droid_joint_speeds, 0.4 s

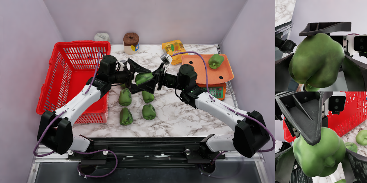R joints 34 77 50 25 -36 26, 276 15 290, 35 94 -3, 82 -32 -47, 86. L joints -26 80 59 -1 45 -96, 279 6 295, 27 -92 -28, 43 -15 89, 89. Camera -159 45 959, 49 0 -87, 0 -100 0

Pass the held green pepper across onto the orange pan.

[0.00, 0.00, -0.01, 0.00, 0.00, 0.00, 0.57, 0.00, 0.00, 0.00, 0.00, 0.00, 0.00, 0.00]
